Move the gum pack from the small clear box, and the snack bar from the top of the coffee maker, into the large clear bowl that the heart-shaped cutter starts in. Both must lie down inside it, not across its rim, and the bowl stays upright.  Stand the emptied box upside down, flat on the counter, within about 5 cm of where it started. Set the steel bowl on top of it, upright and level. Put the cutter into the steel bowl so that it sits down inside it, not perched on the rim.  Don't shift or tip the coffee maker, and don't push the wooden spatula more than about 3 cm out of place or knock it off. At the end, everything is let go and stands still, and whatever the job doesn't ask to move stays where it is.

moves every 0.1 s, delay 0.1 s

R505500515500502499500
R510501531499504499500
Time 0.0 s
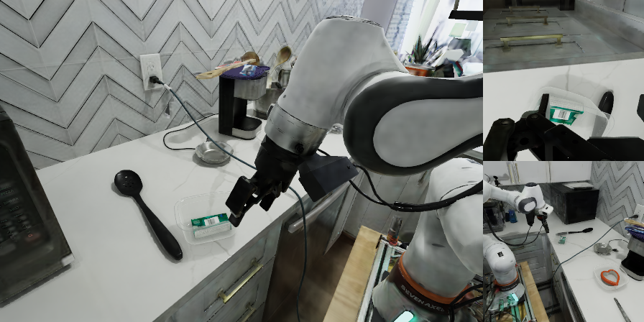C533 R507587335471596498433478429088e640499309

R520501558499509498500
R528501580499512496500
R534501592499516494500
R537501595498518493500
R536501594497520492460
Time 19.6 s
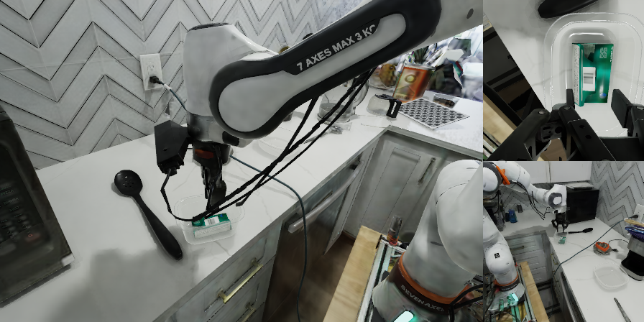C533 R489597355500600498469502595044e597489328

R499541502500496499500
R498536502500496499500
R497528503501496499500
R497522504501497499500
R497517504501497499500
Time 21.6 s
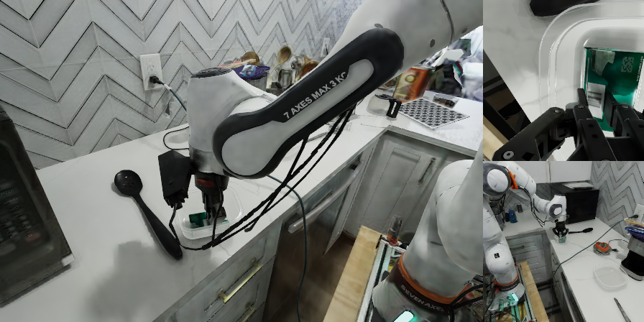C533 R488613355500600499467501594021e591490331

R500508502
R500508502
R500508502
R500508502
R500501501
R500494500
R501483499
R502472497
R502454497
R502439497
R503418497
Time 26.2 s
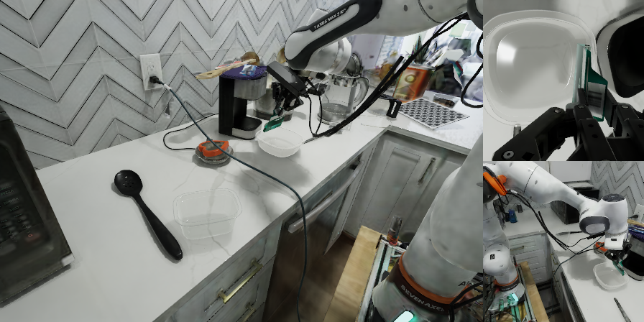C533 R538584469476594525434466567021e599490347

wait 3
R501511498
R501523497
R500535497
R499544499
R502547500
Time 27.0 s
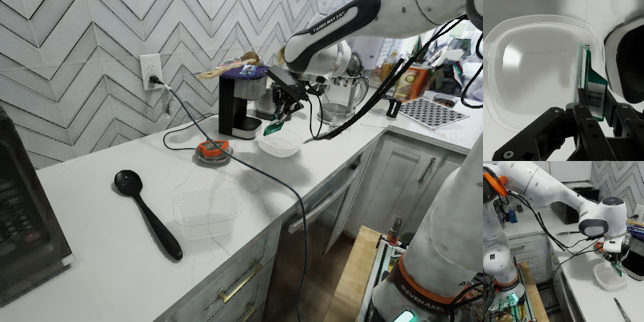C533 R538589467476594523434467567021e598490348

R505547498
R509542495
R512537493
R510531494
R509527495
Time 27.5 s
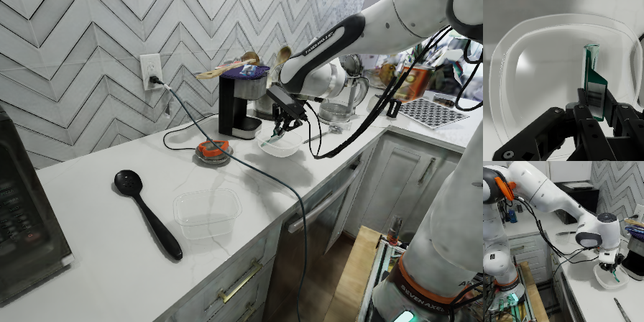C533 R540603464476595522434467568021e595492351

R506523499503500500490
R503521501503500499490
R502516503503500499490
R501511503503501499490
R500508503503501500516
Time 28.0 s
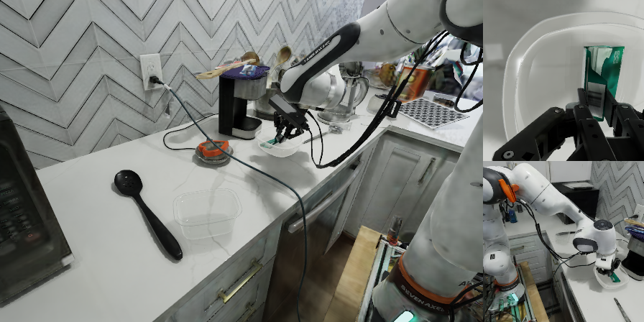C533 R542609463476594522433467567021e594492352

R500506503503501500516
R500506503503501500516
R500506502503500499509
R504494498
R507480494
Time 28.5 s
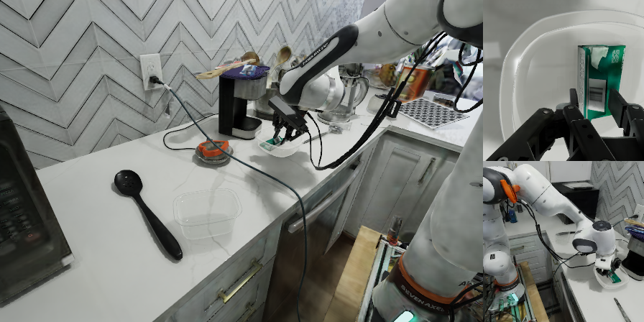C533 R542610463476594524434466567037e594492352

R510452492501498498500
R513427490501497496500
R514409488501495493500
R515399489501493490500
R515398490502491487526
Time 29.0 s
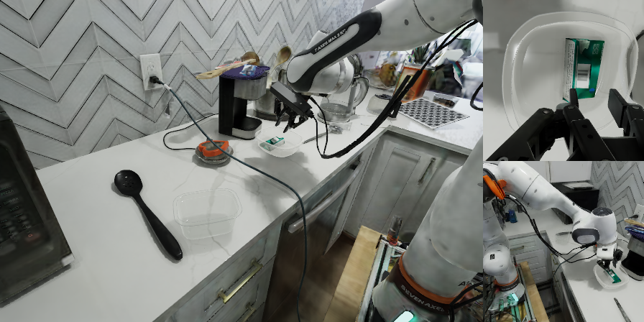C533 R542593462478594526428467561037e601490345

R514401492503489484526
R511405495504488482524
R509408499504488480515
R498412506504487479506
R489414512505486479500
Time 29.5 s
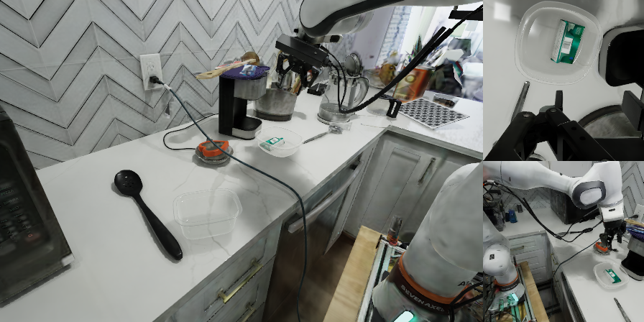C533 R543557459489595528414477546063e609489336

R469428523505487479500
R452442532505487478500
R437467541504488479500
R427486548504489479500
R425502551503492481500
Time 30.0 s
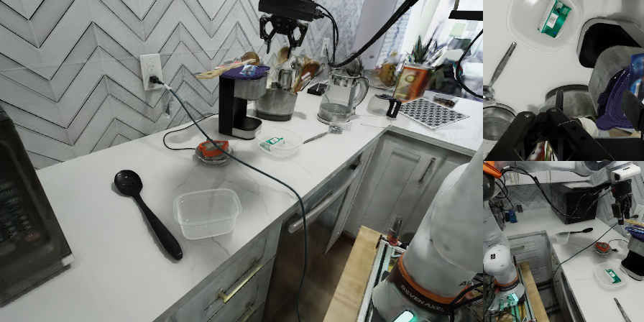C533 R527534462501594533404492526063e597491344

R427508552503494483500
R451505541503497487500
R475498530503500491500
R496492519503502494500
R507486511502502496500
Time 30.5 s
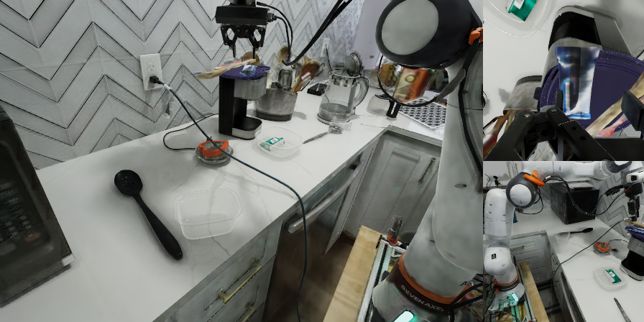C533 R504539474510593536402504517063e575501361

R512485506502502496500
R513487505501502496500
R510492505501502497500
R505497505
R501501504
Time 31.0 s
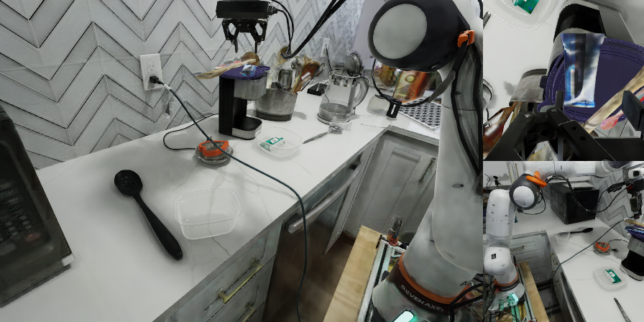C533 R506535476513592537402507519063e573503363

R499503502
R499502501
hold
hold
R500499498
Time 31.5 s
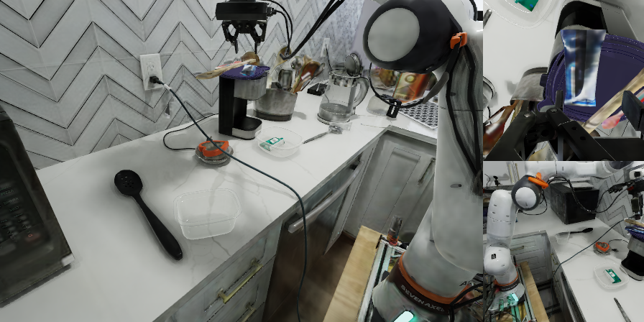C533 R506536477514592537402508519063e572504364

R501499498
R501500498
R501500498
R501500498
R501500498
R501500498
R501500498
R501500498
R501500498
R501501498
R500501498
R500502498
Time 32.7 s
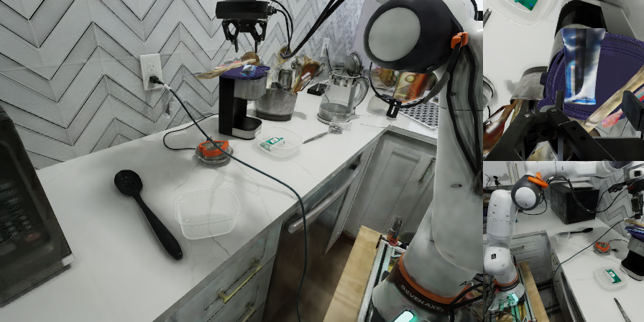C533 R506535477514592537402507519063e572504364

R500502498
hold
hold
hold
hold
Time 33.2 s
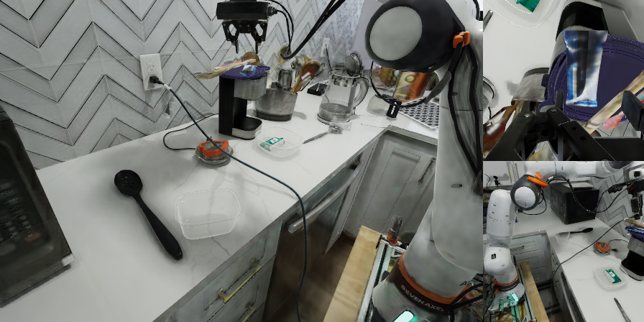C533 R506536477514592537402508519063e573503363

hold
hold
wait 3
R501504499502499500500
R502508497503498500500
R504516496507496499500
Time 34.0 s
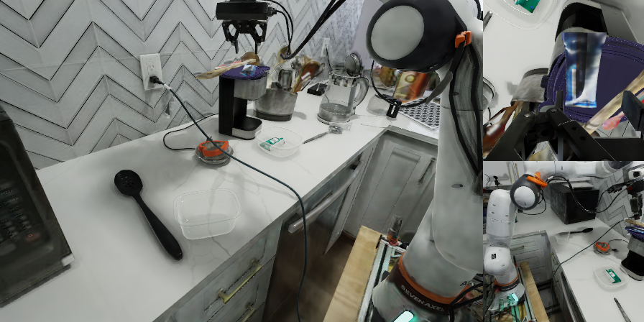C533 R506536476514592537402507519063e573503363

R506521496509495498500
R508528500510494498500
R510532503510494498500
R511530506507496499500
R510526508504497499500
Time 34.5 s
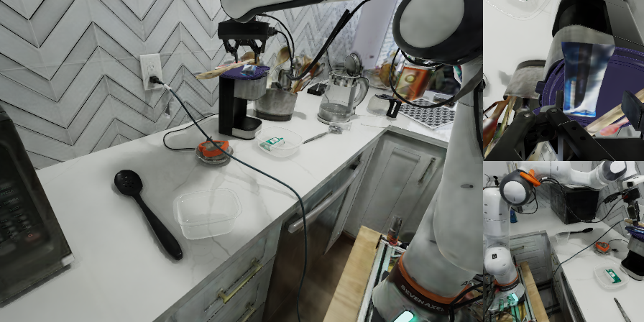C533 R507545477514587547401508514063e578498357

R508519508
R506512509
R505507509
R504504510
R503502509
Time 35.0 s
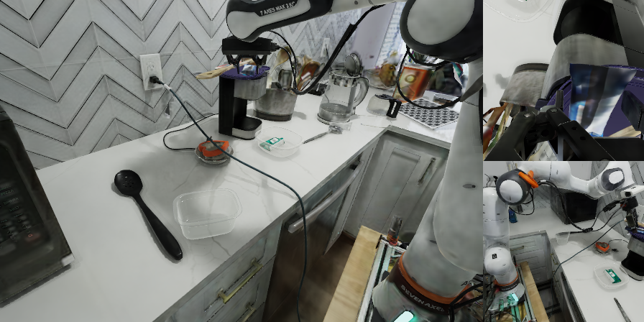C533 R509553479513587548401508513063e580497356

R502501509
R502500508502500500460
R502500508502500500460
R503500508501500500460
R504501507501500499460
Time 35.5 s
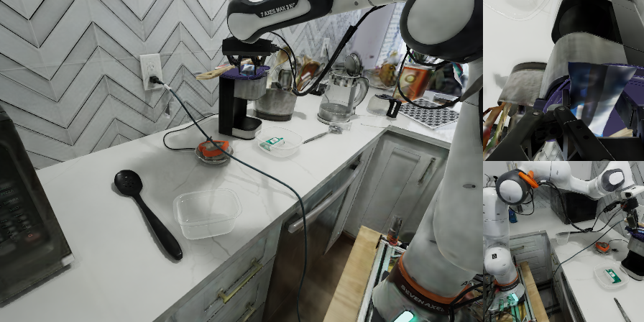C533 R508553479512586549401507512048e580497356

R504502507501501499460
R504502506501500499460
R502502505500500499460
R501503504
R500503503
